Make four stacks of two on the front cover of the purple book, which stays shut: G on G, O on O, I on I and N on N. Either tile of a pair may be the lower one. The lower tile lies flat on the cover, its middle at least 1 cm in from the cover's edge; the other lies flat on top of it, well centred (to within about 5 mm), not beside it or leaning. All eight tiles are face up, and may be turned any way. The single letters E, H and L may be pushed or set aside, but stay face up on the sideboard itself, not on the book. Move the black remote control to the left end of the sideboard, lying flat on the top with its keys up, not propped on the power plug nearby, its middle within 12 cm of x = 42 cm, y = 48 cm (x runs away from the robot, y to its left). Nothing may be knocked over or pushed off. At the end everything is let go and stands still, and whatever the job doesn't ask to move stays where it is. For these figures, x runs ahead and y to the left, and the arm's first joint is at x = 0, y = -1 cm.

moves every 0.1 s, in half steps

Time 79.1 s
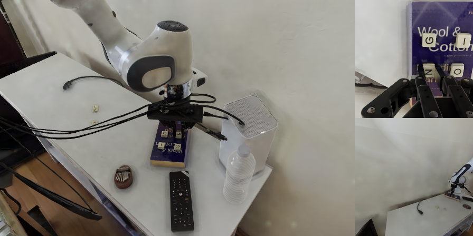C544 R494638376499600500401499511023e426488338

R498496499498500499518
R497484496498500499509
R497472496
R498444478500498500540
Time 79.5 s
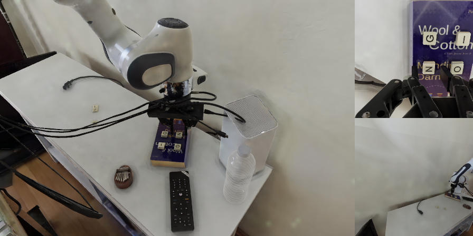C544 R495636376500600500401500511037e425486338

R497420460500496500540
R496414411500492500540
R495416370502490501536
R493438337502488501526
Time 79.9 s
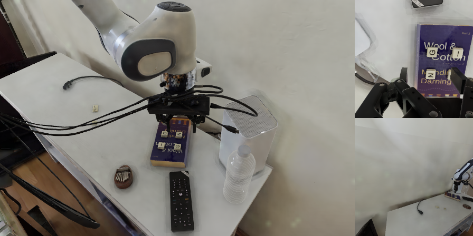C544 R497625364501600498400501508071e422478332

R491458323504486502517
R488478332504484502508
R490490351504484500500
R493496378504484500500
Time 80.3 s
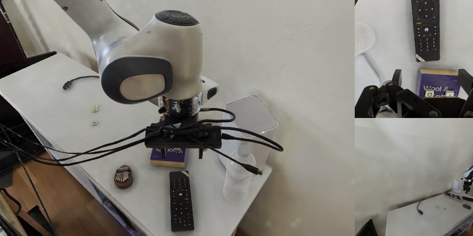C544 R497621337498600498400498502083e419472320

R498498399504482497500
R501500423505482496500
R502500437505484496500
R502500458505486496500
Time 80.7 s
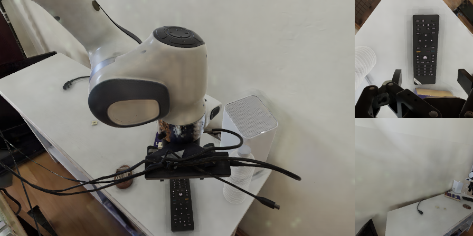C544 R497621323498600499400497495083e419472313

R504500472503486495500
R504500488503490495500
R504500497503492495500
R504500502503494495500
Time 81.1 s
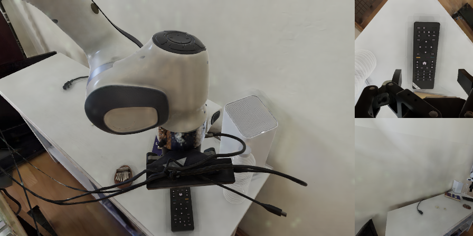C544 R497621321498600499400497491083e419472311

R502500501503496495500
R503500499501496494500
R503500499501498494500
hold
